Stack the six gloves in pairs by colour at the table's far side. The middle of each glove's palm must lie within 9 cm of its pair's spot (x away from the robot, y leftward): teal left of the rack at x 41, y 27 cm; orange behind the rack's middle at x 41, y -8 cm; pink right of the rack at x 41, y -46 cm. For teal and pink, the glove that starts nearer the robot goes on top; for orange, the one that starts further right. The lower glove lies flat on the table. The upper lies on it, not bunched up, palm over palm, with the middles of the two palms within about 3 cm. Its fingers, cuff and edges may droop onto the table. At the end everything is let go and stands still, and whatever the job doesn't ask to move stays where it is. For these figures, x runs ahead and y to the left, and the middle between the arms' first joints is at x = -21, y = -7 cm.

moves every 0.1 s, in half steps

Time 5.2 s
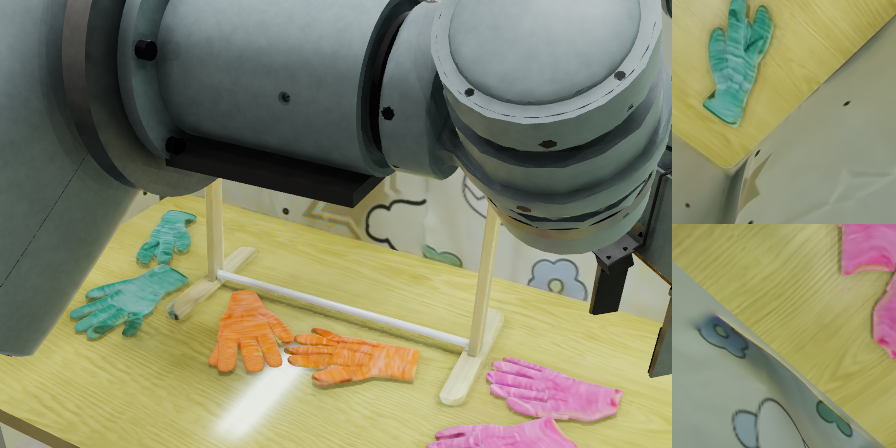C529 R569612397498600502474497596088e519463400 L412591522501600502403501476088e400592487

L502502500e500500500
L510504501500496498500e502502496
L511510505500488498500e503506492
L517518508500482496500e503508488
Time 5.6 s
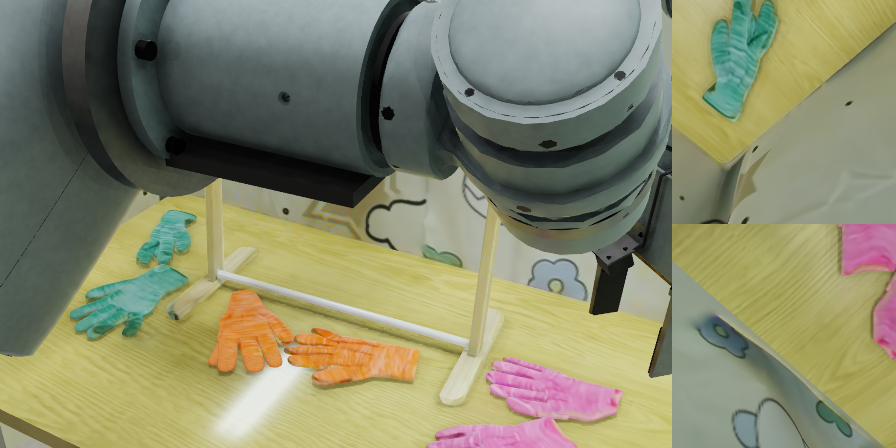C529 R569612397498600502473497596088e519463400 L413593524502600504405503468088e400593486

L521522511500478496500e502512484
L523526513501472494500e502514482
L524532515501466494500e503518478
L526538515501464494500e501520476
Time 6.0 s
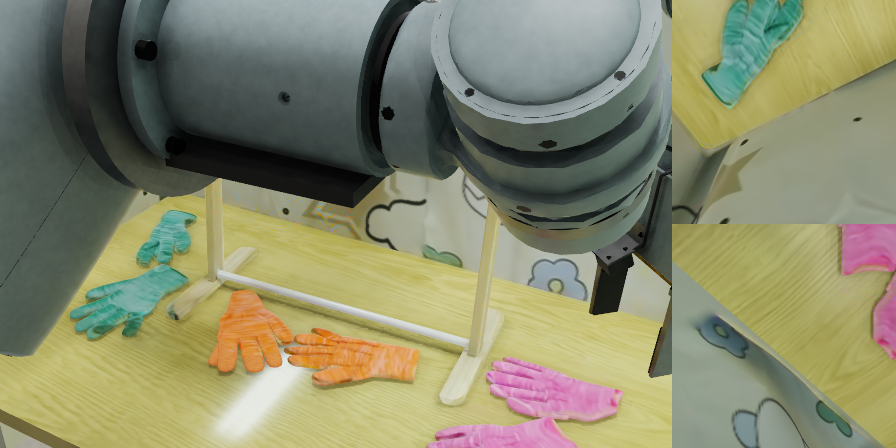C529 R569612397498600502473497596088e519463400 L417599528505600507416508446088e400596482

L526542517501460492500e501522474
L528544519501456490500e501522472
L528546519501454490500e500522470
L528550519501452490500e500524468
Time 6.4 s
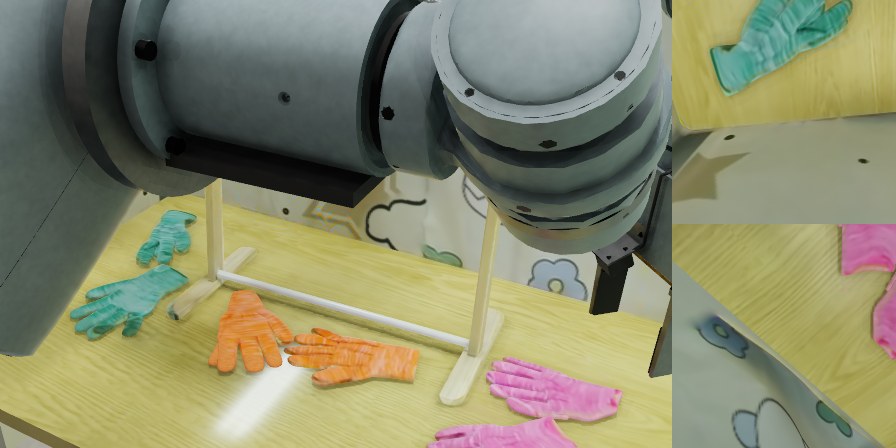C529 R569612397498600502473497596088e519463400 L422608533510599512442515420088e399601476

L526554519499448490500e500524466
L524554519499448490500e500522466
L522554521499448488500e498524464
L520556519499448488500e498522464
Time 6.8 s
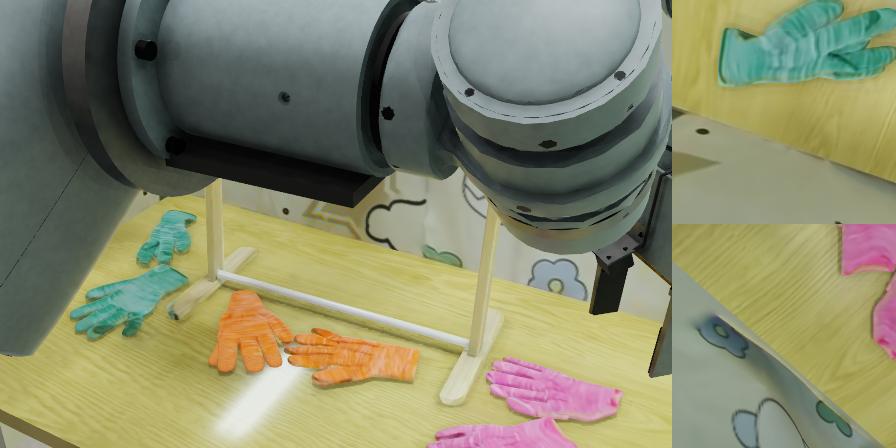C529 R569612397498600502473497596088e519463400 L426620539512598518482520404088e398607469

L518558516499448488500e499522462
L518556514499448488500e499522460
L516554514499450488500e499520462
L513554512499452488500e497518461
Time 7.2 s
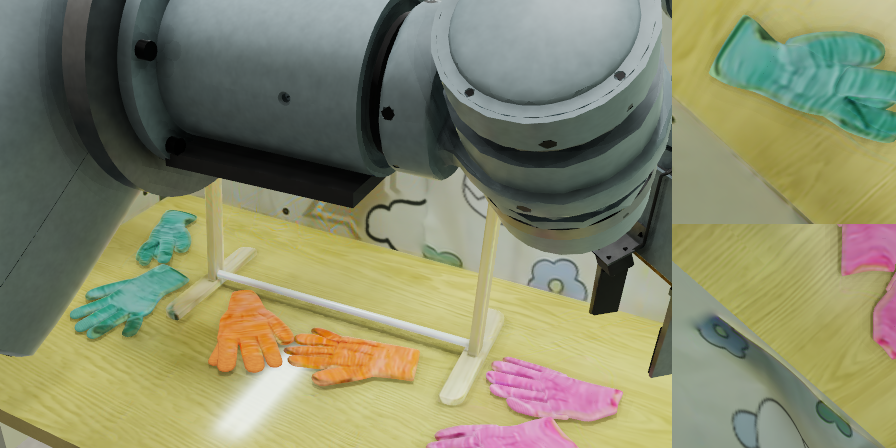C529 R569612397498600502473497596088e519463400 L428631544513596524525521405088e397611461

L511552511501452488500e497518461
L511550509502456486500e496516463
L509548507500460486500e498514466
L507544505499462488500e500510470
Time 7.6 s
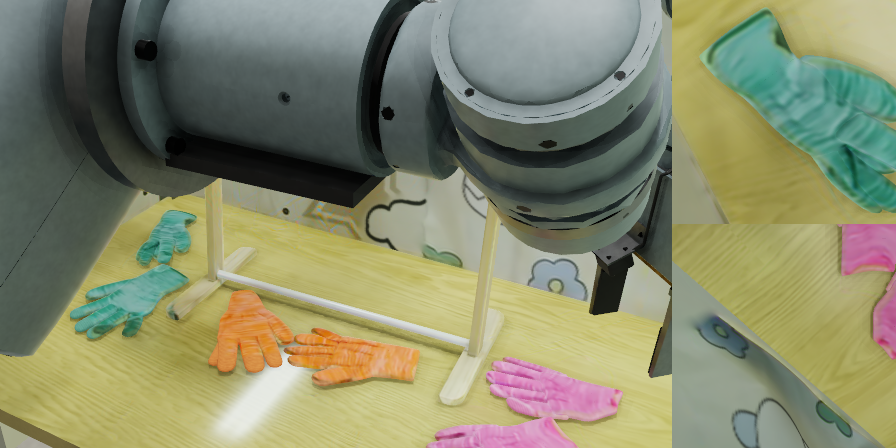C529 R569612397498600502473497596088e519463400 L428641547513594531558518420088e396615454

L508540503499466490500e499510472
L506536501499470490500e499508476
L506532501499474490500e499508476
L508528499499478492500e500506480
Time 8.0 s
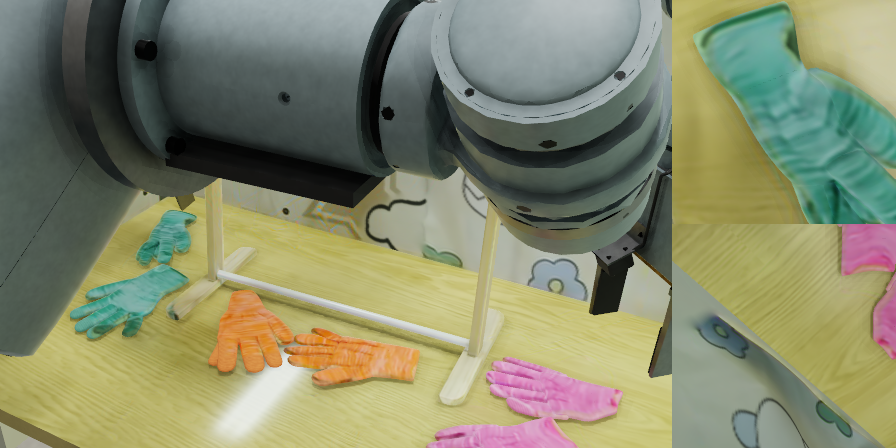C529 R569612397498600502473497596088e519463400 L428647549513593535575514435088e395617449

L508522497501484494500e500504484
L508516497500490496500e501502488
L509510495498496496500e503500494
L509504495e504498498
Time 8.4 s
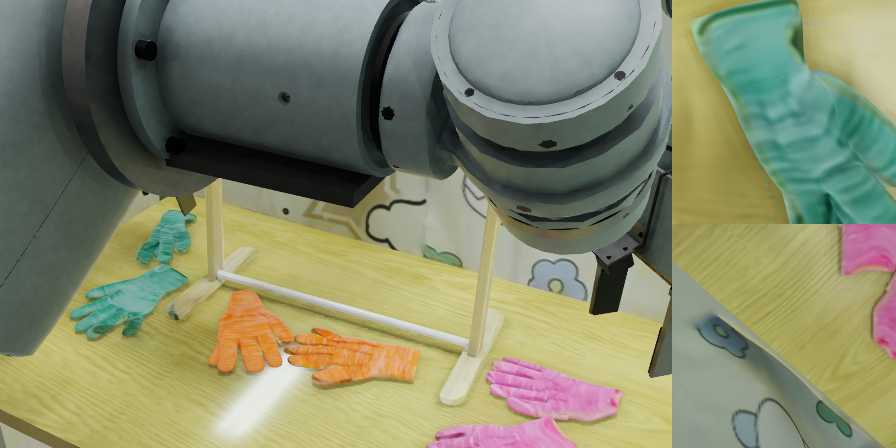C529 R569612397498600502473497596088e519463400 L427651549512592536581512443088e394618446

L508500497
L510500497
L510502497
L510502497
L506500497
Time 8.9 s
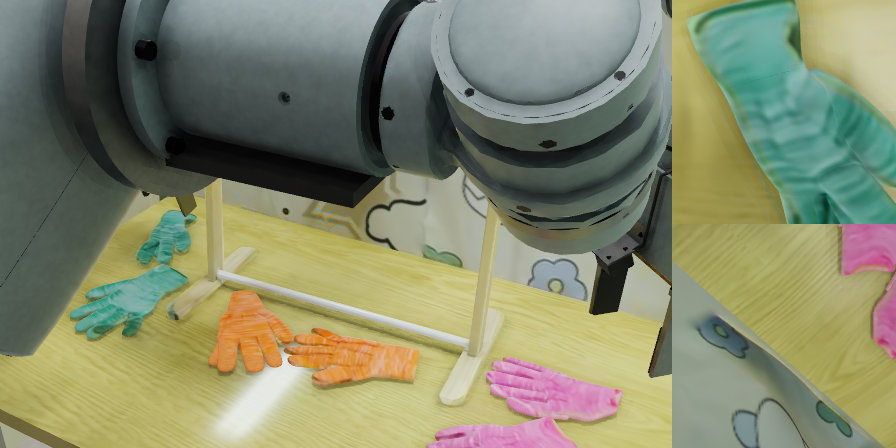C529 R569612397498600502473497596088e519463400 L428651549512592536581512443088e395618446

hold
hold
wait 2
R507508509e503508508
R522530537497502496500e508532531
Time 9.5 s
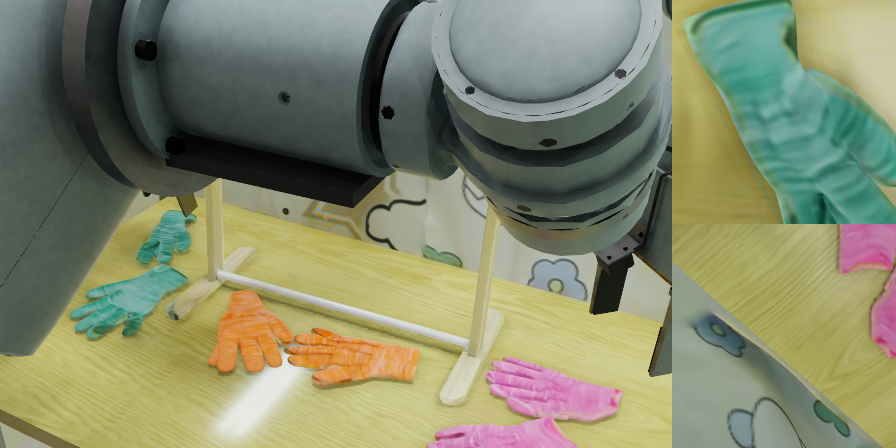C529 R571613399499600502474498597088e519465403 L428651548513592536581511443088e395618446

R536560571495506493500e512560554
R531590596495506493500e516588570
R515614611497506494500e513604572
R492628616498506498500e510612568
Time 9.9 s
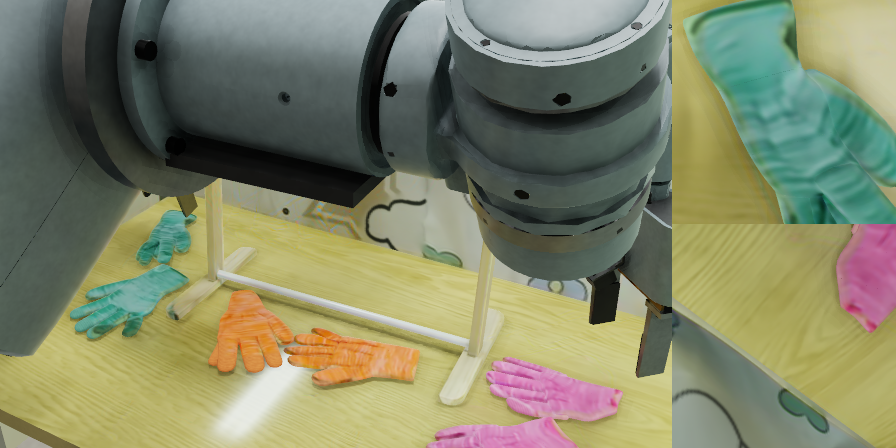C529 R577632421505600500480501598088e522482415 L428651548513592536581511443088e395618446

R471624605500506500500e505608555
R464602580502506502500e501586538
R470566547e501554522
R486528516e501522508
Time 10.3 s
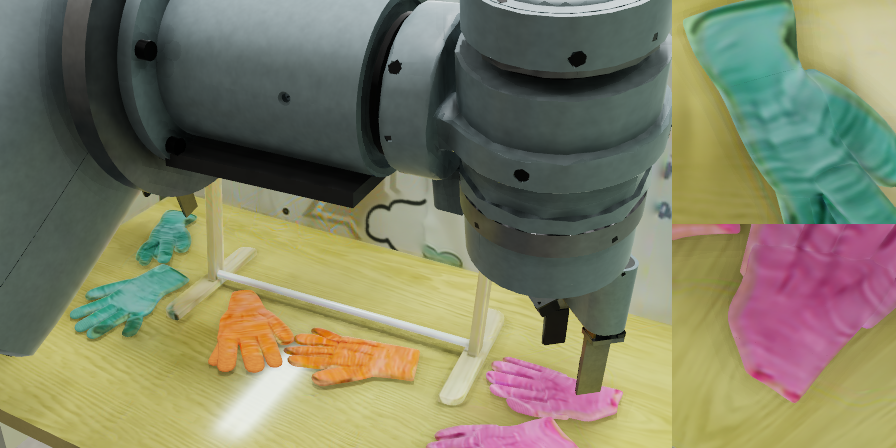C529 R570651436503600500483500599088e523498423 L428651548513592536581511443088e395618446

R498504502
hold
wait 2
R508508501502504500500 L500508502492492503500
R516514502502508500500 L500516504483484504500
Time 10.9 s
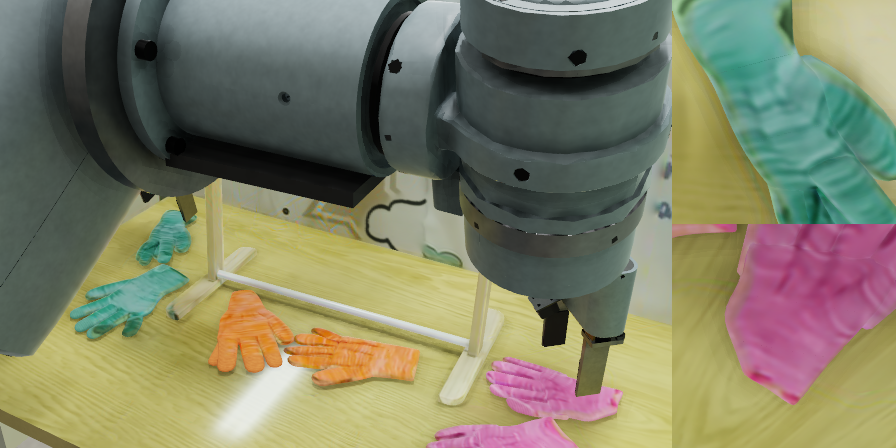C529 R571652436504600501484500599088e524499423 L428653548510594531583509445088e395617448

R518516502500510500500 L501516506481482504500e490490553
R518518502500510500500e544504499 L501516506482482502500e479490558
R516518500500510500500e551498498 L495518507483484504500
R514516502500510502500 L497516508483484504500
